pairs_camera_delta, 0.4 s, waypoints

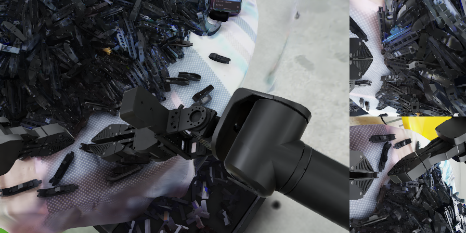R -148 57 662, -81 18 56, 13 -88 46, 10. L -213 42 652, 49 -5 87, 55 -76 -35, 0. Camera 650, 0 -47 -89

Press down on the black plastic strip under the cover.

R: position x=+0 y=-1 z=-1 rotation rx=+0.1 ry=+0.0 rz=+0.0 grip=-10 | L: position x=+0 y=-2 z=-3 rotation rx=+0.4 ry=+0.2 rz=+0.1
